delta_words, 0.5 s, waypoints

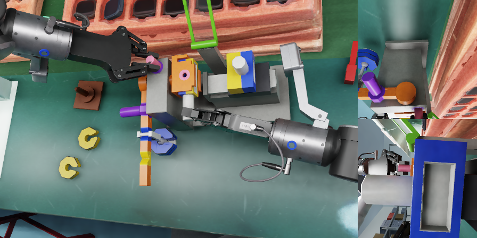R -177 558 150, -96 0 29, 1 100 3, 18. L -233 513 236, 65 76 -1, 1 0 100, 15. Camera 696, -33 92 24, 94 34 0

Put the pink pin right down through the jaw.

R right 0 tipaway 0 close 18 L right 4 up 48 near 2 tipaway 0 close 15
